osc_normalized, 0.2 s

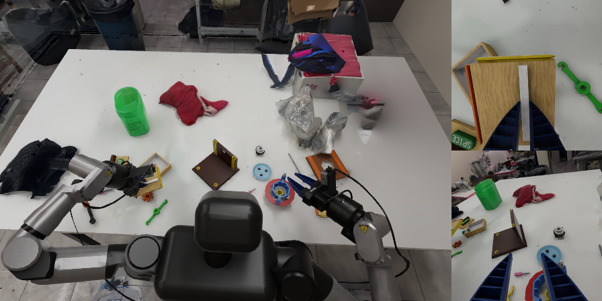R 303 -255 231, 71 65 -28, 59 -76 -28, 36. L 311 328 117, 30 -27 -91, -92 -34 -20, 10. Camera -130 -32 1051, 55 3 -83, 5 -100 0

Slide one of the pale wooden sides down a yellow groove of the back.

[0.028, 0.073, -0.004, 0.023, 0.017, 0.030, 0.29, 0.029, -0.052, 0.026, -0.007, -0.032, -0.029, 1.00]
